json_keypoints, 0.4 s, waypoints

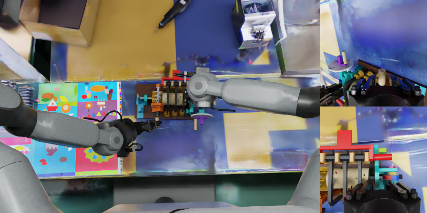R 447 -115 83, 18 0 -98, -5 -100 -1, 25. L 361 29 67, 31 -57 -76, 4 81 -59, 31. Camera 136 23 1135, 26 -1 -96, -3 -100 0
{"right": {"points": [425.3, -115.3, 201.3, 448.5, -92.7, 83.6, 446.0, -137.4, 83.0]}, "left": {"points": [323.8, 96.9, 158.9, 362.3, 49.6, 52.4, 360.0, 8.0, 82.5]}}

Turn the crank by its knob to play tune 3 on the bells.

{"right": {"points": [418.8, -119.1, 230.5, 441.7, -95.3, 112.9, 439.3, -140.9, 112.1]}, "left": {"points": [315.4, 114.7, 179.0, 354.0, 67.7, 72.3, 351.7, 25.3, 103.0]}}
